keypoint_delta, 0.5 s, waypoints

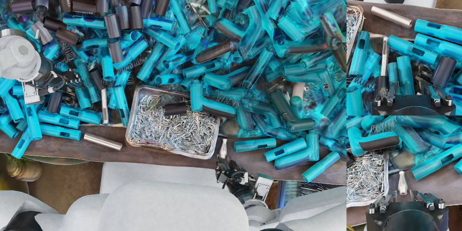R 142 1242 78, -17 80 58, 92 34 -20, 29. L -276 1218 276, 26 96 -3, -96 26 -15, 44. Camera 1260, 0 99 16, 100 0 0

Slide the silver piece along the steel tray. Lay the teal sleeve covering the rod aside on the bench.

R503480487496496504504500501 L495471498505498500495501498
